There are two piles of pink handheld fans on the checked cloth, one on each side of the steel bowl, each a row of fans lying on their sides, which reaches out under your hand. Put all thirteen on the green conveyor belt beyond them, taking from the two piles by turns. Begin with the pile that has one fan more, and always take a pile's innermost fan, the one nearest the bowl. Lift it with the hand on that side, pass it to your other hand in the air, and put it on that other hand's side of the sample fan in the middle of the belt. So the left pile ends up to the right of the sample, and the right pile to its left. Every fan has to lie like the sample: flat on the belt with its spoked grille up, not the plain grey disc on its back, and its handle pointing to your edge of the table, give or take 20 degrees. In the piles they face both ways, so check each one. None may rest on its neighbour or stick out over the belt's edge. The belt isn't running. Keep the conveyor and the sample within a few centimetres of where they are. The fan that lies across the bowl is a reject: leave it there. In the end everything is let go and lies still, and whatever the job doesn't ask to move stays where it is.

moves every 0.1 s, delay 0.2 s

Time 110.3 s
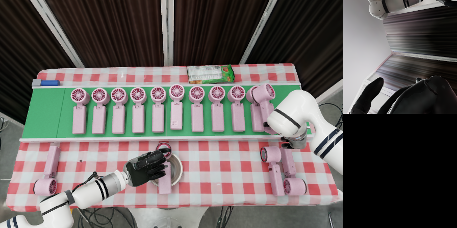C569 R585674308467562571589545502046e588587249 L496662282562441552539581544046e390624218

R540525522511498471490
R530522517509498477490e474552503
R517521511506498486490e481543498
R509524504503499493490
R504527503
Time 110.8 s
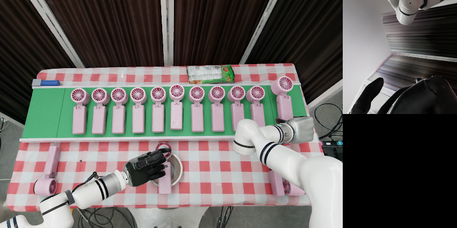C569 R605689319495556583600496508046e573610254 L496662282562441552539581544046e390624218

R502529502
R502526501
R502523501
R502514502
R501507501
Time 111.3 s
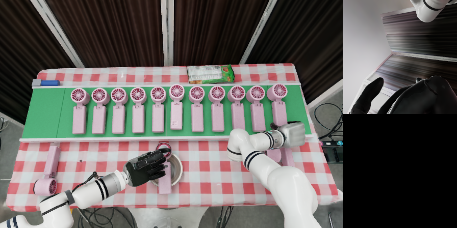C569 R605702319496556583600495508046e566623252 L496662282562441552539581544046e390624218

R502499502501500499516
R502496502500500499516
R502496502500500499511
R501497502
R500498501
